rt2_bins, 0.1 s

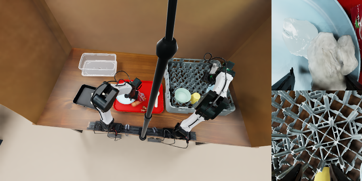R 379 -426 206, 46 7 -89, -20 -96 -18, 32. L 270 102 30, 22 -2 -98, -9 -100 0, 55. Camera -178 43 992, 47 3 -88, 9 -100 1

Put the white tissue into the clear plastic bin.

0 135 149 128 129 129 143 168 127 128 128 128 129 128 214
